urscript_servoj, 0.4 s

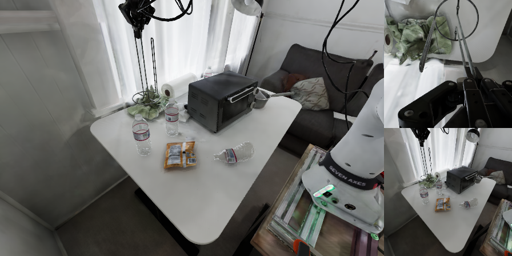R joints 13 28 11 -68 -9 110 12, 719 256 432, 24 5 -97, -21 98 -1, 5. Camera 134 559 539, 53 -56 -64, -69 -72 7
servoj([0.2259, 0.4855, 0.1866, -1.1896, -0.1605, 1.9282, 0.2159])
rq_move(239)

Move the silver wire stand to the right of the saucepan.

servoj([0.1326, 0.4577, 0.1595, -1.0383, -0.1208, 1.7567, 0.1305])
rq_move(254)
